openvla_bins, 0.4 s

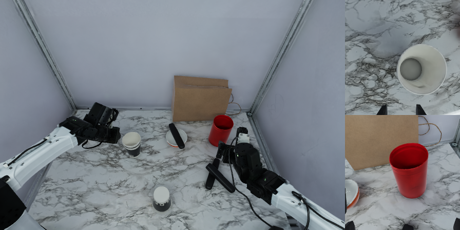R 245 126 755, 0 -38 93, 99 15 6, 94. L -250 94 800, 17 21 96, 98 8 -19, 29. Camera 853, 2 -68 -73

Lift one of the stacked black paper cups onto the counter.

128 128 128 128 128 128 255 134 117 142 109 127 138 75
